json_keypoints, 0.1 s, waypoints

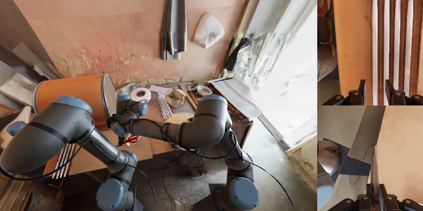R 286 332 149, -51 17 -84, 82 39 -42, 15. L 258 798 75, 1 -1 -100, 18 -98 1, 34. Camera -104 74 911, 69 0 -72, -1 -100 -1
{"right": {"points": [348.1, 311.1, 249.9, 271.9, 325.2, 156.6, 300.7, 339.0, 141.8]}, "left": {"points": [256.9, 798.8, 195.2, 263.2, 771.6, 75.4, 253.2, 824.6, 75.0]}}

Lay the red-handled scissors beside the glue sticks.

{"right": {"points": [346.3, 310.9, 250.6, 275.8, 327.9, 154.4, 292.1, 335.9, 146.0]}, "left": {"points": [256.6, 798.0, 195.5, 263.1, 771.5, 75.6, 253.0, 824.5, 75.5]}}
